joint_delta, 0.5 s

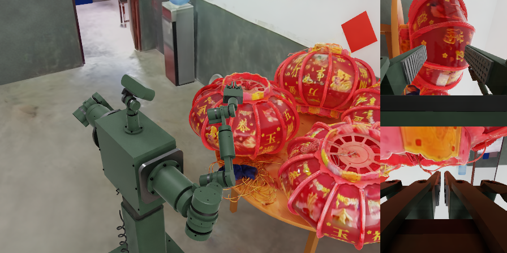R joints 165 -125 58 47 10 -40 15, 733 160 446, 71 70 -13, -70 71 0, 5. L joints -118 -117 -60 -52 140 -130 -101, 439 267 86, 90 -4 43, -42 14 90, 62. Torso joints 93. Base. Head 0 34. Camera -454 -984 1298, 51 65 -56, 79 -62 0

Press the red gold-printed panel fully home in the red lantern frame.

R500510479503509505514501 L480504512496517537505488 B500500500 E500500
